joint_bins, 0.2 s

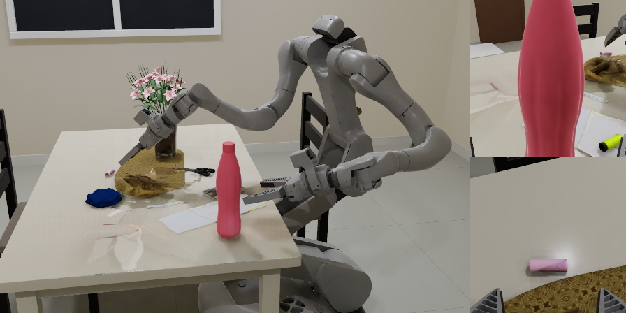R joints -46 16 9 -100 20 -67 -56, 677 -321 79, 58 -42 -70, -59 -81 0, 79. L joints 111 32 -45 -118 -31 18 -65, 405 324 162, 67 -66 -34, -70 -72 0, 119. Camera 964 1689 811, -32 -88 -34, -94 34 0

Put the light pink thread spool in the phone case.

134 123 130 140 128 134 133 166 128 128 128 128 128 128 128 255
